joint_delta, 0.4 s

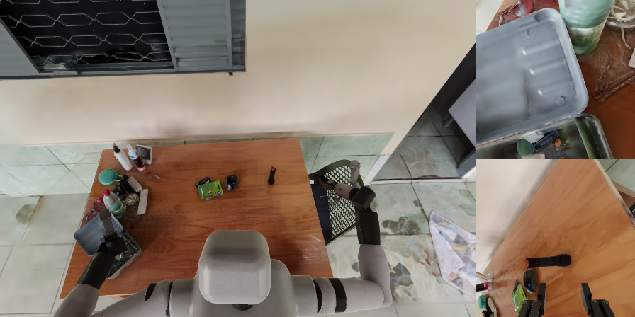R joints 5 50 12 -94 136 50 -45, 509 -346 200, 67 47 -58, -29 -55 -78, 39. L joints -107 112 130 -116 -116 38 53, 257 543 73, 23 32 -92, 50 -85 -17, 10. Camera -98 1 1250, 57 0 -82, -2 -100 -2

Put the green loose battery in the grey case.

R500500500500500500500501 L535458536531517439459513
